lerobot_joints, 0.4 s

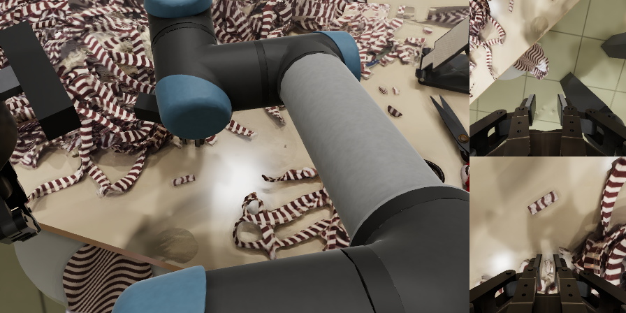R joints -153 -42 70 -118 -90 203, 619 213 20, 0 0 -100, -6 100 0, 14. L joints -203 -118 117 -90 -90 18, 324 254 301, 1 -1 -100, -67 -74 0, 28. Camera 163 -2 768, 50 16 -85, 31 -95 0
{"right_j1.pos": -153.0, "right_j2.pos": -41.9, "right_j3.pos": 69.7, "right_j4.pos": -117.6, "right_j5.pos": -89.8, "right_j6.pos": 203.2, "right_grip.pos": 17, "left_j1.pos": -203.4, "left_j2.pos": -118.0, "left_j3.pos": 117.4, "left_j4.pos": -89.9, "left_j5.pos": -90.1, "left_j6.pos": 18.2, "left_grip.pos": 33}

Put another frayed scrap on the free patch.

{"right_j1.pos": -153.0, "right_j2.pos": -41.9, "right_j3.pos": 69.7, "right_j4.pos": -117.5, "right_j5.pos": -89.8, "right_j6.pos": 203.2, "right_grip.pos": 4, "left_j1.pos": -203.4, "left_j2.pos": -118.0, "left_j3.pos": 117.4, "left_j4.pos": -89.9, "left_j5.pos": -90.1, "left_j6.pos": 18.2, "left_grip.pos": 33}
